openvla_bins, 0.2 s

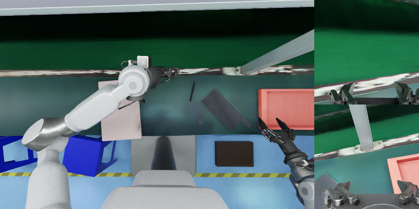R 497 64 693, -6 -73 68, 99 4 14, 89. L 62 -168 708, 45 -37 81, 89 15 -43, 78. Camera 849, -4 -2 -100

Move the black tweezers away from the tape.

142 137 129 124 129 122 255 137 135 134 130 123 132 208
